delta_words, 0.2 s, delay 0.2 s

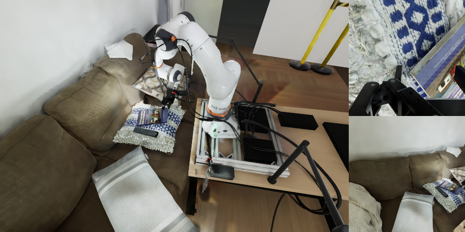R -68 932 996, -32 84 -44, -48 -54 -69, 74. Camera 1105, 0 71 70, 100 0 0

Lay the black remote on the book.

R right 2 up 57 near 33 tipaway 15 ccw 9 tipright 10 open 1
